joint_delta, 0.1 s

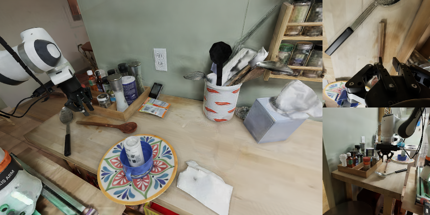R joints 28 -12 -20 -165 -39 152 118, 349 42 73, 9 -22 -97, 97 26 3, 33. Camera 22 -546 469, 69 43 -58, 48 -87 -8

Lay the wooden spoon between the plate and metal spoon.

R513464496483534472464501
